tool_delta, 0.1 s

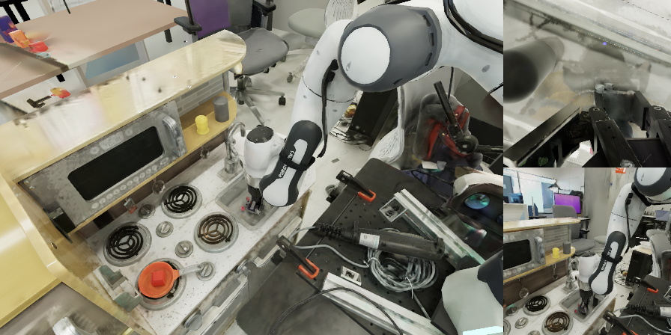R 23 807 524, 0 100 0, -35 0 -94, 33. Camera 755, 0 75 66, 100 0 0

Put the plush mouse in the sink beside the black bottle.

R502500498500500500467
